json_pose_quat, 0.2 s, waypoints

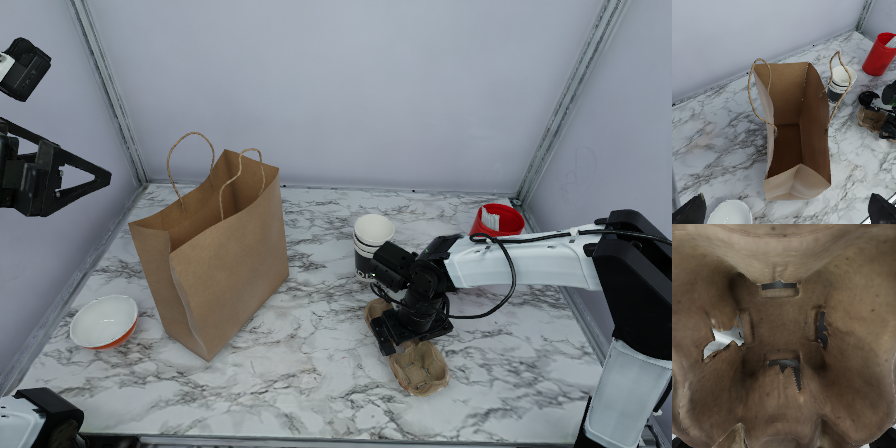R 212 -144 36, 7 3 -100, 38 -92 0, 93. L 169 300 448, 72 -43 -54, -51 -86 0, 94. Camera -180 11 682, 75 -2 -66, 1 -100 4
{"right": {"position": [0.212, -0.144, 0.036], "rotation": [0.006, -0.980, -0.196, -0.035], "gripper": 0.093}, "left": {"position": [0.169, 0.300, 0.448], "rotation": [0.125, 0.847, -0.234, 0.461], "gripper": 0.094}}

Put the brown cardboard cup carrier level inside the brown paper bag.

{"right": {"position": [0.211, -0.144, 0.036], "rotation": [0.002, -0.980, -0.197, -0.034], "gripper": 0.089}, "left": {"position": [0.169, 0.300, 0.447]}}
